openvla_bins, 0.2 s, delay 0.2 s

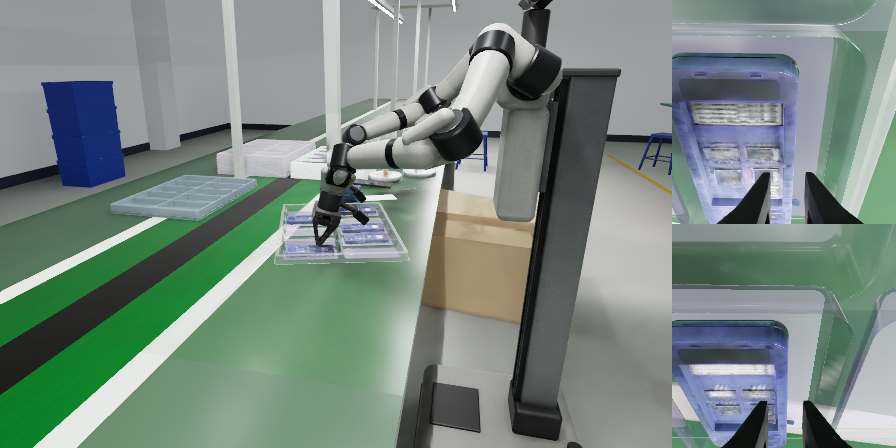R -42 -44 1464, -41 87 27, 7 32 -94, 14. L -43 42 1210, -25 92 30, 7 32 -94, 14. Camera 477, 0 -95 -32

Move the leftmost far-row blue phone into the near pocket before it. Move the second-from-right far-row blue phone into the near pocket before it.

125 134 130 128 128 128 58 127 135 129 127 130 127 58
